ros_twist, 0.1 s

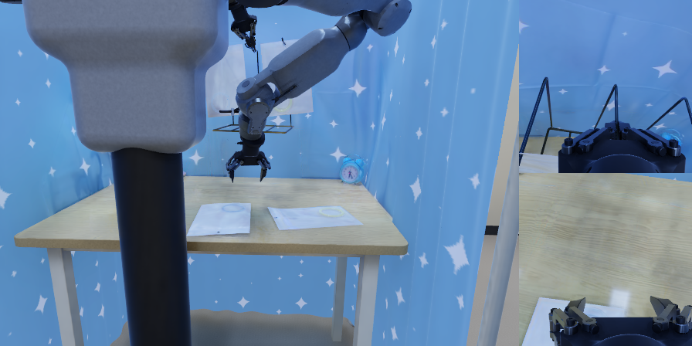R 371 -160 84, 52 13 -84, 24 -97 -1, 89. L 605 -171 509, 62 -30 -73, -14 -95 28, 5. Camera -609 -239 339, 97 4 -23, 4 -100 0

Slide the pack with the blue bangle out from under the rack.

right_twist: {linear: {x: -0.015, y: -0.021, z: -0.002}, angular: {x: -0.01, y: 0.03, z: 0.04}}
right_gripper: {position: 0.089}
left_twist: {linear: {x: -0.029, y: -0.016, z: -0.202}, angular: {x: 0.00, y: 0.00, z: 0.00}}
left_gripper: {position: 0.000}
